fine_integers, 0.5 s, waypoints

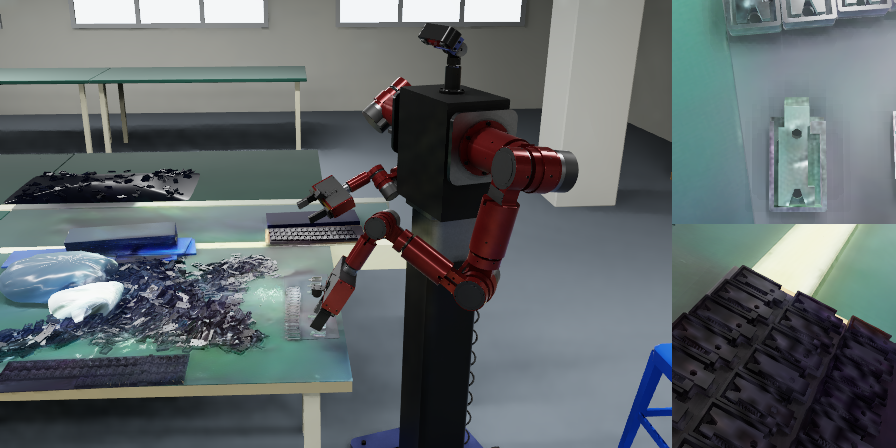R 280 -428 94, 91 2 -41, 14 -95 28, 78. L 461 220 51, 46 -20 -87, -41 -91 0, 66. Camera 953 1674 855, -33 -88 -34, -94 35 0
28006,-42797,9434,24755,4128,16131,7757,46075,21999,5052,28699,-6155,7713,6559

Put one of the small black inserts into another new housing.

28006,-42797,9434,24755,4128,16131,7757,45839,22149,6336,28723,-6165,7676,7024
